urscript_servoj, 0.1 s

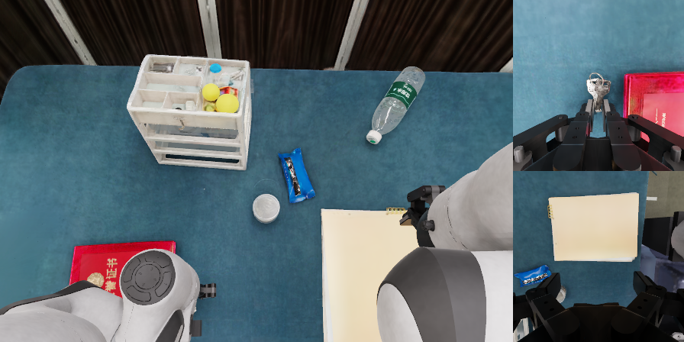R joints 1 -41 0 -153 0 112 46, 329 -243 321, -1 1 -100, -100 1 1, 85. L joints -32 9 6 -167 -5 176 112, 299 114 20, 0 1 -100, -3 100 1, 10. Camera 246 -31 858, 36 0 -93, -1 -100 -1
servoj([0.0197, -0.7098, -0.0019, -2.6680, 0.0073, 1.9488, 0.8047]) # right
rq_move(0) # right
servoj([-0.5652, 0.1614, 0.1093, -2.9090, -0.0793, 3.0649, 1.9523]) # left
rq_move(225) # left

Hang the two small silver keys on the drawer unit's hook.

servoj([-0.6075, 0.0909, 0.1599, -2.9239, -0.0285, 3.0034, 1.9112]) # left
rq_move(255) # left
